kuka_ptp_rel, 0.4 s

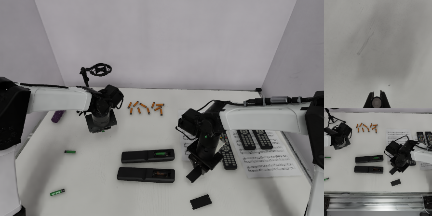R joints 50 108 76 -58 -2 96, 216 -130 62, -2 3 -100, 71 71 1, 31. L joints -31 110 77 -39 -24 -53, 394 249 72, 43 23 -87, 44 -90 -2, 10. Camera -176 7 670, 76 0 -65, 1 -100 2

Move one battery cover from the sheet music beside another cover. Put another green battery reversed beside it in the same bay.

R: PTP_REL {A1 0.01, A2 2.91, A3 -4.96, A4 7.26, A5 0.07, A6 -0.66}
R: GRIP(25.1)
L: PTP_REL {A1 2.12, A2 6.18, A3 12.04, A4 -12.83, A5 8.26, A6 -7.31}
L: GRIP(4.2)
